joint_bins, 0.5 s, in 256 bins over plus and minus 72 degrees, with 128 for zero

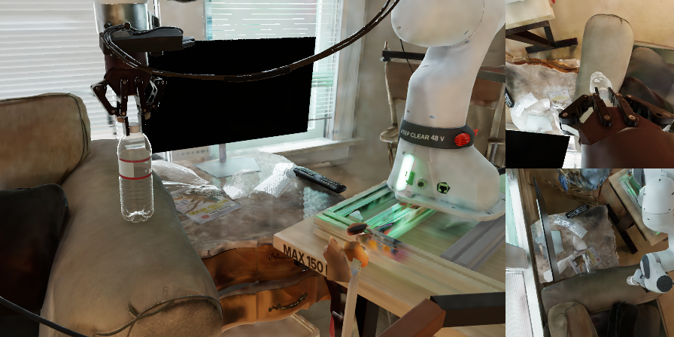R joints -7 28 59 -120 -32 129 81, 378 433 573, 1 -1 -100, 17 99 -1, 27. Camera -329 780 781, 68 -63 -36, -68 -73 0

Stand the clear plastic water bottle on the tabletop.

127 128 129 129 128 126 128 1
